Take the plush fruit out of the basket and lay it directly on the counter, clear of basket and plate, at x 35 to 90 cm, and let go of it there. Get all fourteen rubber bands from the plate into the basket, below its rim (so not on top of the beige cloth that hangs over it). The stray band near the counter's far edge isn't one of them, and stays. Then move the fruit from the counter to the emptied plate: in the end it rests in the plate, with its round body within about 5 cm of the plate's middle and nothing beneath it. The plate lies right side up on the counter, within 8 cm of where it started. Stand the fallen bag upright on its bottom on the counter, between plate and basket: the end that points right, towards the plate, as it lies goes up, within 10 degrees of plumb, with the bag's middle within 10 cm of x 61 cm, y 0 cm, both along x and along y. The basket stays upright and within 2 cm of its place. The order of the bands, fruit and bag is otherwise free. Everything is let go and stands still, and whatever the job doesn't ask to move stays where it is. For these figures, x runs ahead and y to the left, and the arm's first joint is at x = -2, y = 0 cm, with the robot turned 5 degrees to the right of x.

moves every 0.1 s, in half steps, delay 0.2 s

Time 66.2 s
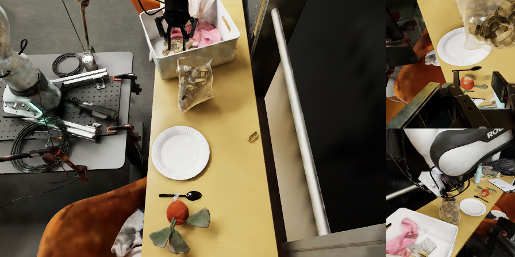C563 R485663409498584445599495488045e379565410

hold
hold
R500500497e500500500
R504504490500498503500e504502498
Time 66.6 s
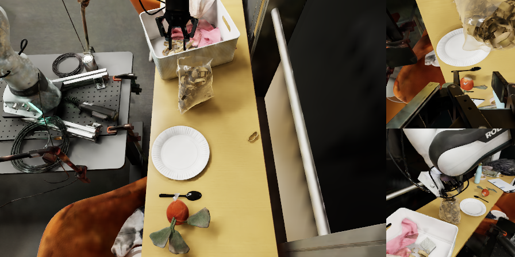C563 R485663409498584445599495488045e380565409

R510512477505496507500e511504494
R518520462508494512500e519508490
R525530448511492515500e529512486
R533538433515490516500e537516480
R541546421519488517500e542520474
R546554410525484517500e548524468
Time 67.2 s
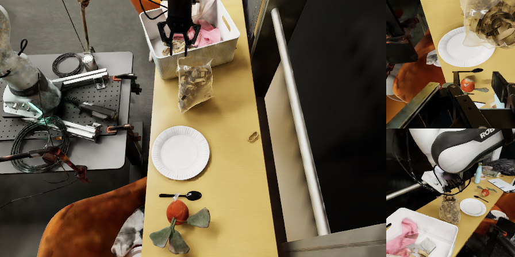C563 R486665403493585448599502490045e382566408

R550558397528482517500e550528462
R552562385529480515500e551530455
R551564374531478514500e552534448
R548566363530478511500e552538442
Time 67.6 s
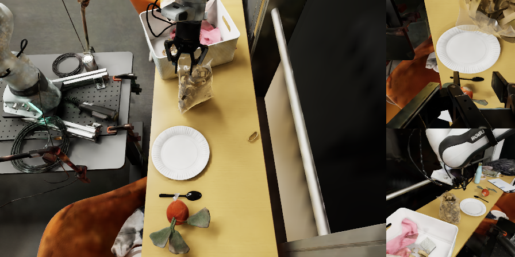C563 R491672388486589457599514497045e388569403

R543566353533476508500e549540434
R538568346531476504500e546542428
R532566338531476501500e540544423
R523566333530476497500e535546419
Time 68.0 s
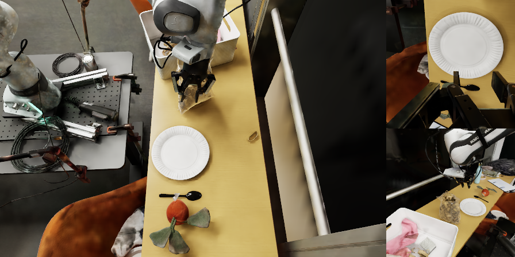C563 R495682363482595473597522511045e396575392

R518564330528474493500e528546415
R510564329525474490500e521546414
R502560330523476489500e515548414
R495558335520478486500e510548417
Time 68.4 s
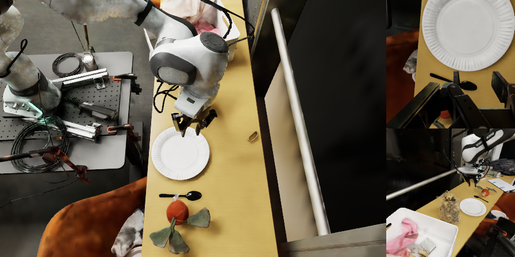C563 R495691340484597485595520524045e399580381

R490554341516478485500e504546420
R485550349512480484500e499542426
R481544362509482484500e496540432
R480538375506484484500e492536440
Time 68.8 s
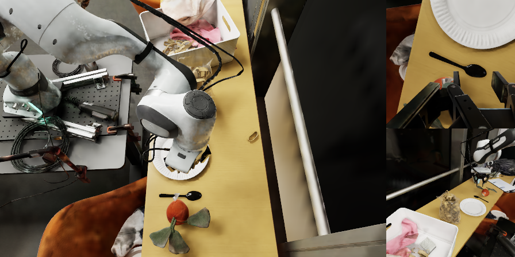C563 R491699314489599495593512535045e400586369

R481532392503486484500e492532449
R487526410502488486500e492526458
R492520431499490489500e495520469
R500514455498492490500e498516482
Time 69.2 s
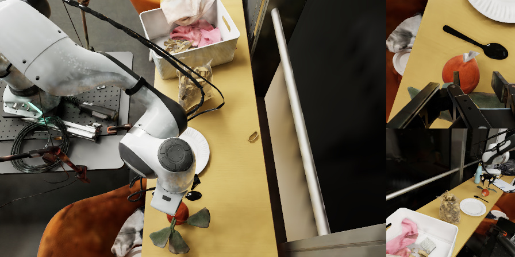C563 R484706293496600501590503543045e399591359

R509508475495496493500e501510493
R515504489496496496500
R515500495496498496500
R514500494496498496500
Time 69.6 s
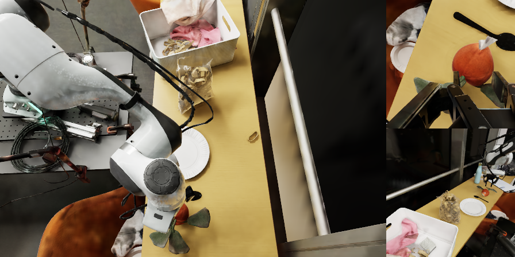C563 R483707288498600502590501545045e398593355

R509500492494498497500
R508500491
R507502493
R504502496
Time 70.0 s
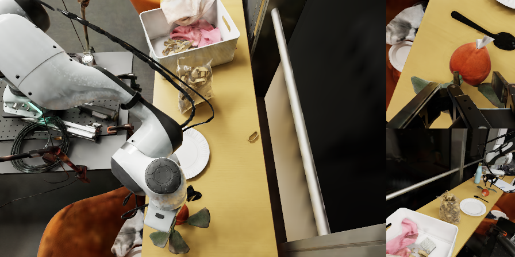C563 R484707288499600502589500545045e398593355

hold
hold
hold
R496500499
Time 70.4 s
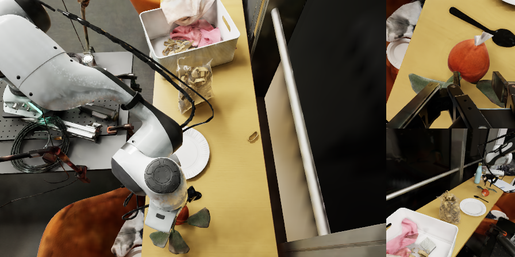C563 R485707288501600501589499545045e398594355

R496500499
R494500497
R496500499
R496500499
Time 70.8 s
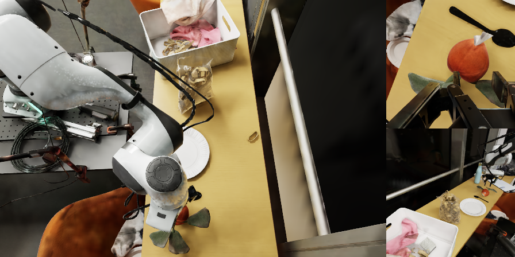C563 R485707288500600500589500546045e398594355

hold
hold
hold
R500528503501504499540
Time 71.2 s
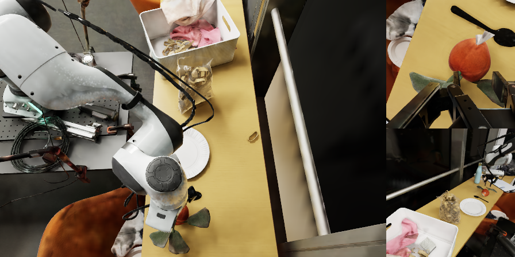C563 R485707287500600500589500546045e398594355

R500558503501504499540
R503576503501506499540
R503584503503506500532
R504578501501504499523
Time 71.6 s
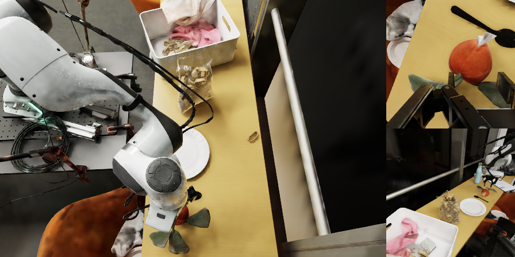C563 R484711287500600500589500546061e399595355

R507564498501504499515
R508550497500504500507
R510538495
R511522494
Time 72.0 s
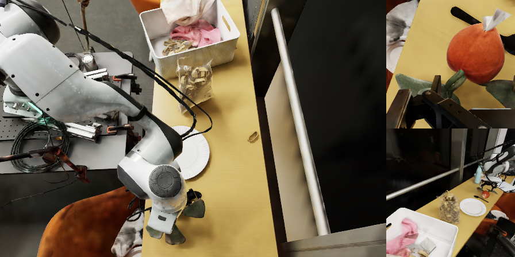C563 R483724288500600500589500545089e401600353

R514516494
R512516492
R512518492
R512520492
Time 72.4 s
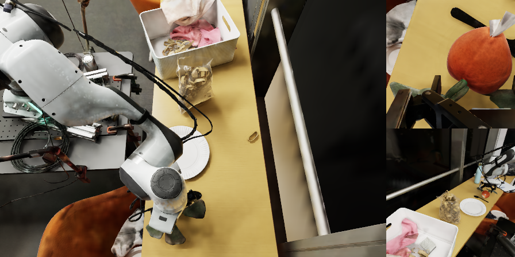C563 R483727289499600500589501545089e402602353

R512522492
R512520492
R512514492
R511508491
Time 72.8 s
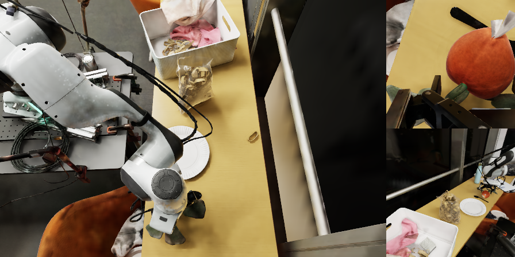C563 R483730289499600500589501545089e403604352

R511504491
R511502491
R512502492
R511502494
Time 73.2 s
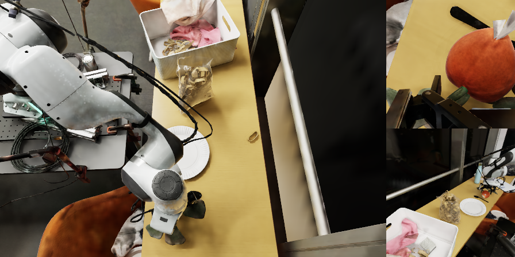C563 R484731289499600500589501545089e403605352

R510502495
R505502497
hold
hold
